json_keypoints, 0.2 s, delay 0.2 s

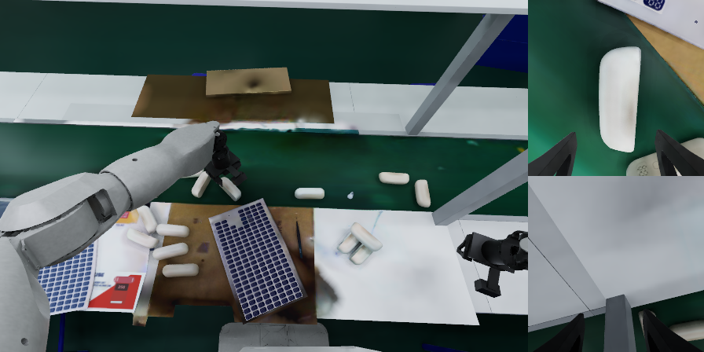R 343 -521 144, 23 -9 -97, 38 92 1, 45. L 623 181 69, -9 -9 -99, -68 73 0, 60. Base. Head 0 60. Camera 163 60 874, 50 -1 -86, 0 -100 1
{"right": {"points": [315.4, -510.5, 259.9, 330.6, -551.2, 143.4, 355.5, -491.0, 143.9]}, "left": {"points": [633.7, 191.9, 187.5, 595.0, 210.3, 68.4, 650.0, 151.8, 68.6]}, "base": [0.0, 0.0, 0.000], "head": [0.000, 1.054]}

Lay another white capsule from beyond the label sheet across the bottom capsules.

{"right": {"points": [315.4, -510.6, 260.1, 330.6, -551.1, 143.6, 355.3, -491.4, 144.0]}, "left": {"points": [629.5, 188.4, 158.2, 589.5, 207.1, 39.4, 644.9, 147.2, 39.3]}}
